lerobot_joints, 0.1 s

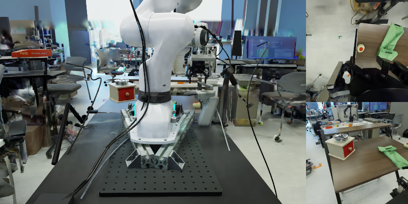R joints -24 29 1 -112 -1 142 -23, 575 -234 152, 0 0 -100, -3 100 0, 84. Camera -781 -27 413, 96 4 -27, 4 -100 0
{"j1.pos": -23.6, "j2.pos": 29.3, "j3.pos": 1.3, "j4.pos": -111.9, "j5.pos": -1.2, "j6.pos": 142.2, "j7.pos": -22.7, "grip.pos": 100}

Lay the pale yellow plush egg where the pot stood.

{"done": true}
